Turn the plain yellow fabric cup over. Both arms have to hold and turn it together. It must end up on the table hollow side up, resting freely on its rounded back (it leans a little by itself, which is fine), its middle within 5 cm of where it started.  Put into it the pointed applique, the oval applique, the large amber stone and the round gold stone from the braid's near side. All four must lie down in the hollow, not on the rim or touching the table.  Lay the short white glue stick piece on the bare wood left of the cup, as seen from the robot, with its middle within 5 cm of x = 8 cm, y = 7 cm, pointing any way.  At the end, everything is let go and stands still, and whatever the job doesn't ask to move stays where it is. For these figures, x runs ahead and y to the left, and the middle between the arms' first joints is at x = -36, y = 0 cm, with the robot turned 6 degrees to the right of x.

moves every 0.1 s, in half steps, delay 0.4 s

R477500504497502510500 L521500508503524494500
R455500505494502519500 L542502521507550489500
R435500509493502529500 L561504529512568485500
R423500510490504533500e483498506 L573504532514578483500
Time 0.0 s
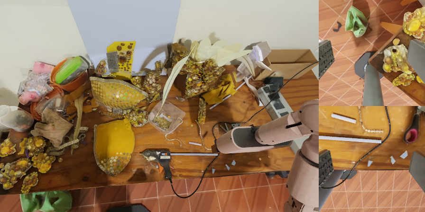C564 R569637279500600505600499508082e592605233 L357638256499600505565497576082e386607214

R416500511490504535500e485498506 L579504532518584482500
R419502510490502535500 L579504530522586482500
R416502511490504537500 L580506526526584485500
R416502513490506537500 L582508525530582485500e468524481
R416504511490506537500 L582510521536580486500e463532472
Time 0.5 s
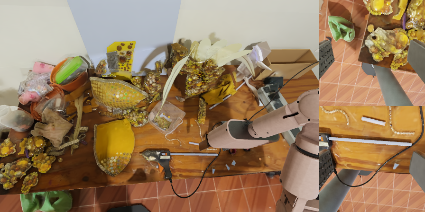C564 R556638280480598498598520505082e588606234 L371639262516598510594482530082e385608213

R414506511490504537500 L579512514540580486500
R414510511492504537500 L584512509542576486500
R416510511492504537500e471518487 L586514507545574489500
R419512510490506537500 L586516501551572489500e469540450
R421512510490506535500 L587518497553570490500e465540446
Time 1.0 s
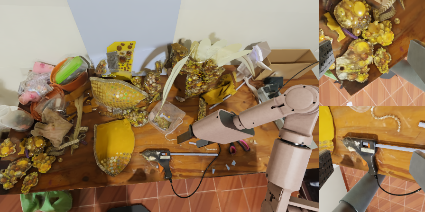C564 R536640284450586493587550497082e580608234 L393640268540590516582473450082e381613209

R419516510492506535500 L586522489557568492500
R418516512492506537500 L588522487559564492500
R421516510492506535500 L590522481563558495500
R423514510492506535500 L593522478567556495500
R433512509493504529500 L593526474569552495500
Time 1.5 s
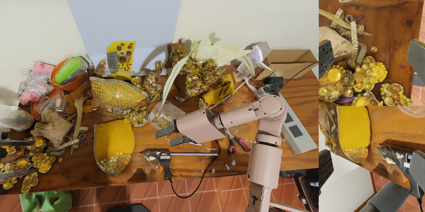C564 R515643288425566490566574489082e572612231 L415643269561576522528505404082e375622197

R445510508493504525500 L593526472569550495500e487528430
R469502505496502516500 L592528469569544495500e489526430
R490496501 L588528469571540495500
R498494502 L578526470563534497500
R498494500 L567522473551526497500
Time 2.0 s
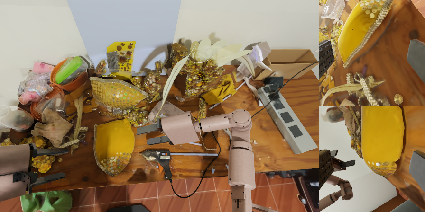C564 R497649290409542491543589482082e564614228 L439647266577557528480563425082e374631181

R498494500 L538514486526514499500
R498496500 L513508493
hold
hold
hold
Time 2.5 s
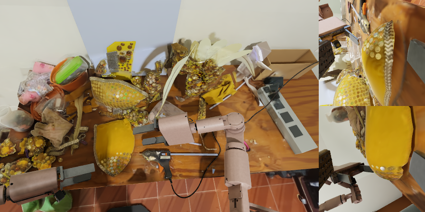C564 R494650290408537491538590480082e563614229 L458652259587539529466592479082e374635168

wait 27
R498498500498500498500 L508510505502500498500
L517520510505498494500
R498498500496500498500 L529524511503498492500
R498498500 L535522512503498494500e501498506
R496496500496498498500 L537514514e496496516
R496498500494498497500 L537510512
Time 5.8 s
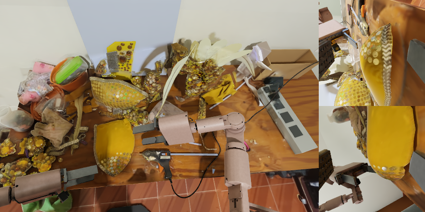C564 R494649291408537491538590480082e563614229 L460654260588538529466592482082e374636168

R496496500494498497500 L535502514
R498496500494498497500 L533498514
R498496500494500497500 L527494513498500498500e491494527
R496498500494500495500 L521492510494500497500e481492530
R496498498 L507484511490502497500
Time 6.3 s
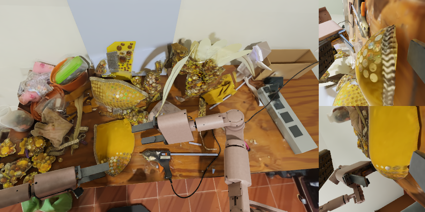C564 R493648291408538489539589478082e562612230 L468658263589534531470594483082e376635170

R496496500496498498500 L501474512486500495500
R496498500494498497500 L496464518483500492500
R498496500494498497500 L494458519479500490500
R498496500494500497500 L492454523479498490500
R496496500494500495500 L492456523479498490500
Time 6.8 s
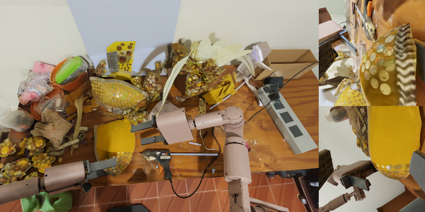C564 R493647290409539487541587474082e562611232 L474655266590534528472593478082e376634176

L494456523479500490500e481480544
R496498500496498498500 L494456523479500490500e481478544
L492464519483500492500
R498496500496498498500 L492470515486500495500
L497484510492500497500
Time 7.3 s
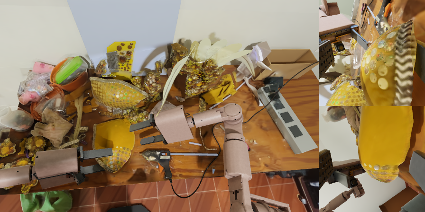C564 R492646290410540485543585471082e562608234 L472645270592531523480590460082e374630185

L500494504
hold
hold
hold
hold
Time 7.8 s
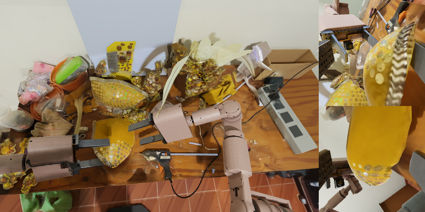C564 R491646290410541482544584470082e561607235 L471638274594528519485585450082e372626192

hold
R494510497
R488518495498498502500
R481522494497496506500
R475524491497496506500
R469518493499500508500
R464512494499502510500
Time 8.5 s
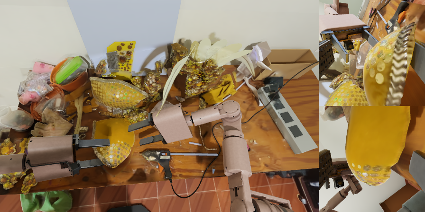C564 R491647290411541482545584469082e561606236 L471638274594528519485585450082e372626192

R468508495499502508500 L498506498500500500486e486500497
R474506495499502506500 L497512494500500500486e485502494
R488502499499502506483 L497514492500500500480
R502500502499502506483 L497514490502500500484
R508498505500502504474 L497514490502500500479
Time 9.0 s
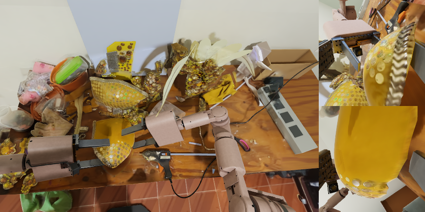C564 R484652288409536480541586469082e560604237 L471638274594528519485585449078e372626192

R510498505500502504479 L497516492500500500484
R510498503500502504473 L499514492500500500478
R508500503500502504479 L499514492500500500483
R506500503502502504460 L498508496500500500464
R502502500502500502462 L498504498498500500466
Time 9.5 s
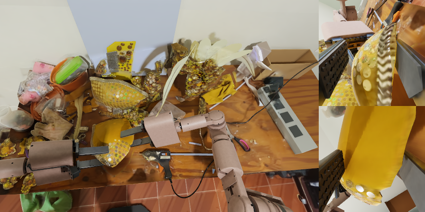C564 R482652288407530481535588468054e559605237 L470642271594528519485585449046e370627190

R502502500502498500464 L500502500498500500467
R502500502504498498464 L500500500498500500468
R502502502504500498465 L500500500498498500468
hold
hold
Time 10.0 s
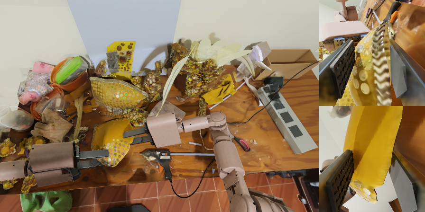C564 R483651288405527482531588465037e560604237 L470643271594527519485586451033e370628188

hold
hold
R500492498498500502490 L498490500500498498490
R500484498495502506490 L496478500500498496490
R500480498493502505490 L496470502503496494490
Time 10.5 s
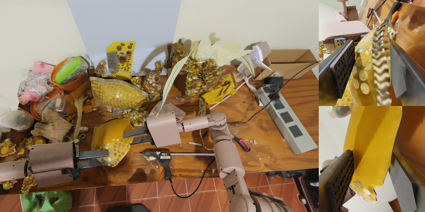C564 R483651288405527483532588465037e560605237 L470643271594527520486586450033e370628188

R500480498491504505466 L496468502503496494490
R500478500491504507467 L496466504503496492469
R500478498489504507468 L496466504501496492470
R500474498487506507490 L493462505501494490472
R500474498485508506490 L493460505501492488473
R500476496483508506470 L493460507499492486475
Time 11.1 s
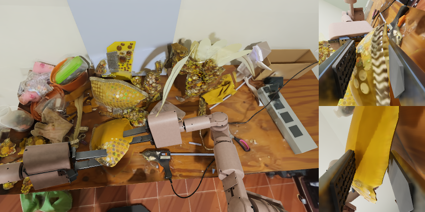C564 R483646288404522483527587459033e559606235 L470637270595523522491586450030e370629185

R500476496481508508471 L493460509497492486476
R498472498479510508473 L491456513494490481478
R498470498477512508473 L488454515494488479480
R498470498473516507474 L488456519490486477481
R498472498469516507476 L488458521487484474483
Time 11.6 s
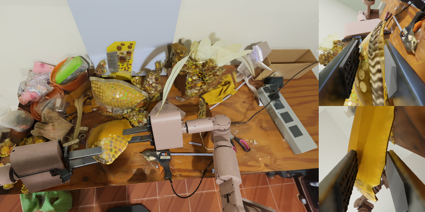C564 R483639287402514486520580444029e557611231 L468628271595514527502586449022e371631182

R496482500467518505478 L485466525479482474484
R496488502467520505480 L485476529473482473485e513508475
R496494504464522502482 L482484534467480472486e513508475
R494498503460524500484 L480490536461478472487
R491502505460524498486 L480496538459476474488
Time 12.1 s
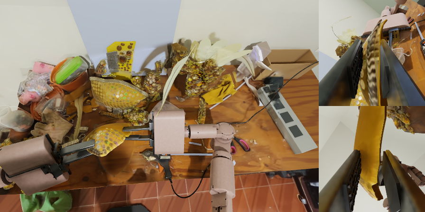C564 R483631288400507497506562422021e550616223 L465618275593499538524578442015e376633176

R491504507458522496487e473516455 L482502540456476477489
R491512507457520491489e486514464 L482510540454478481490e525502489
R493520505459516488491 L482518538454482483491e520500500
R491530507459514488492 L484534535455484485492
R491538509459512488492 L484546537455484487492
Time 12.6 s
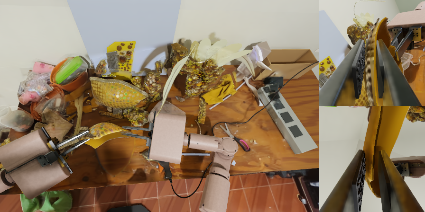C564 R482630290402509516487526404012e539620212 L461616283583495556552545427010e382635170

R491542507459508486493e515502506 L484550535453486489493e522492520
R493542505459506486494e529504515 L486552533453488489493e503492530
R496550504461502484495 L487556529456488493494
R496550504461502486495 L487560525454488493494
R494546501465500488496 L488558523459490492494e488490539
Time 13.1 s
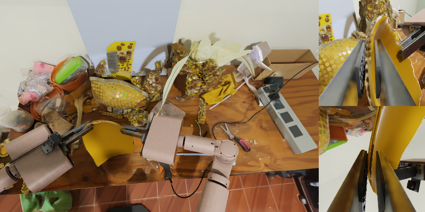C564 R481637293407528523472487405007e536621208 L458625292574512566567503426007e392634170

R494542501467498488496e526484539 L490554521461492492495e463492542
R494538499469498491496e532484540 L488550517464496494495
R498534498475496493496 L490542515470498495495
R498530498477496494496 L493536511475498493495
R496524498478496496496 L493534509477498494495e450490535
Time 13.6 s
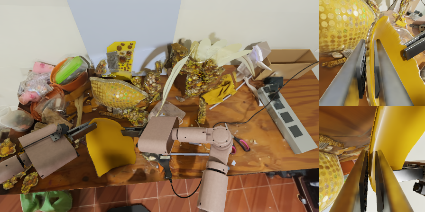C564 R480649294412547513464456418006e540618215 L456641298570534563572470437006e394631177

R496520498482496496496 L495528510479498494495e440490534
R496518496484496496496 L491528507482498496495
R498516496488496497496 L493522507484498496495
R498512496488496499496e518486522 L495520506484498496495e469488525
R496512496490498499496e518486522 L495518506486498497495e465488524
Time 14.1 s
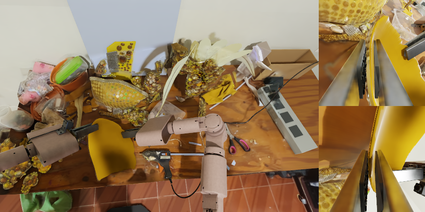C564 R479658294415553501461439431006e545613224 L455651300571545554570452447006e387629187

R498512496490498497496 L493518505488498497495
R498506496496496500496 L495508506492498497495
L498502504
hold
R498500496
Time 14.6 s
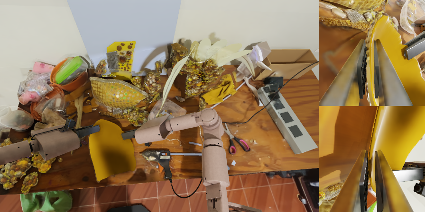C564 R479662294417556494459432439006e548610229 L454657300573550548569444454006e379626192

R498500496 L498500504
R498500496 L498500504
R498500496 L498500502
R498500496 L498498502
R497498494502496500536 L498498502498498500535
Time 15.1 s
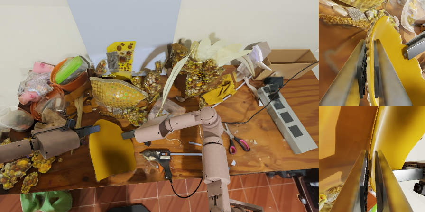C564 R479662294417555493459431440006e548608231 L454657300573550547568443455005e379626194

R495496491502496500536 L500498502498498500535
R493492491498500500518 L504494498502500500518
R493490491 L509492495e484500500
R495494493 L506494497e482498502
R496498496
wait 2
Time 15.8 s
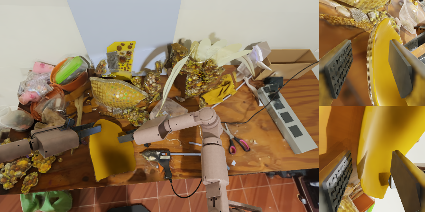C564 R478661292417555491461432438040e547609230 L454657301572550548569442457039e378626193

hold
R516490500 L487492491
R532478503 L472482481
R552470505502498496500 L455474473499502506500
R564466505505496492500 L443470470499504512500
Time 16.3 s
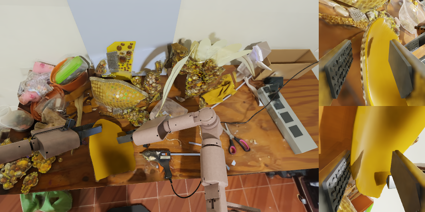C564 R477660292417555491461432438040e547609229 L454657301572550548569442457039e376626193

R584466501516492480500 L423468470501514532500
R601464497525486468500 L407470468501522548500
R616466490531480457500 L392466473502528561500
R624468489533476451500 L384468472501532568500
R625480493532472449500 L378474477499534566500
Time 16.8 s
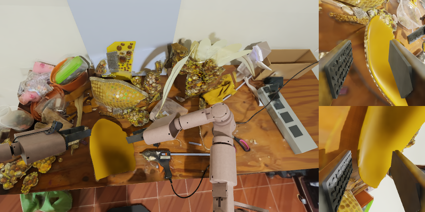C564 R489654291420560490460435435040e551610230 L444651294570556545571446455039e369625193

R627490495528468447500 L378482479496534560500
R629508498520464446486 L375498483491534549540
R631522502516462445486 L373510485485534543540
R620532503511464449493 L371522484482532538520e475444530
R610538502507468452500 L373524487480532536500e483452524
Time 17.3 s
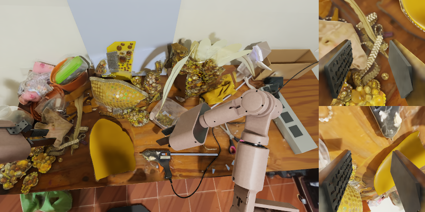C564 R518647289451587496459473413040e563610232 L417645286540587529575487435039e353608209

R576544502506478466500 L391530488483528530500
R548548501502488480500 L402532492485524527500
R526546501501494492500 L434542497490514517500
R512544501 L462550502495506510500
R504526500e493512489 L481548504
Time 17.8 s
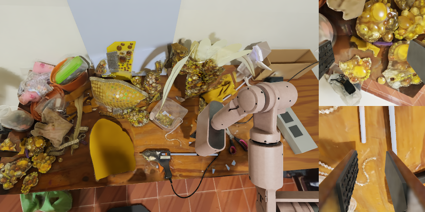C564 R547654289494600499483498401028e577607235 L385650282512599507552500414081e345593218

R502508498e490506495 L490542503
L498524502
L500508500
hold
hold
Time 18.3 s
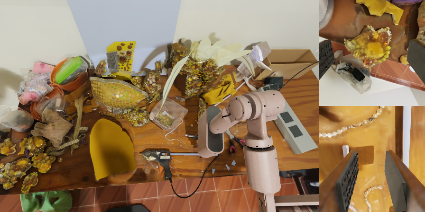C564 R553663289500600500487500401028e579609232 L373661281501600500543500410081e343591219

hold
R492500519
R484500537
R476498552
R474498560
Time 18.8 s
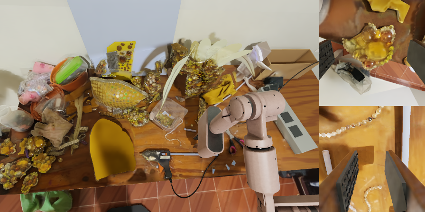C564 R553663289500600500487500401028e578609232 L372663281501600500544499410081e343591218

R476496558
R477496550
R487496527
R495496510
hold
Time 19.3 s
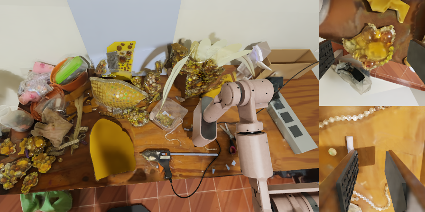C564 R548664300500600499487499401028e573603238 L372663281501600500543499410081e343591218

hold
R496510502500502500492 L500510502500504500500
R493520505500504500492 L500520504500508500500
R494524503 L500524502
R498524500 L500524500
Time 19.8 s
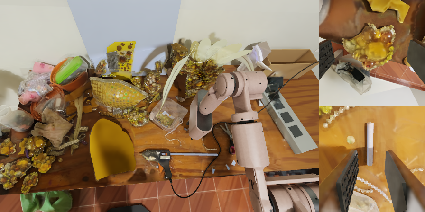C564 R546663305499600500487500401028e569598241 L372663281501600500543499410081e343592218

R500520500 L500520500
R500514500 L500514500
R498506500 L500506500
hold
hold
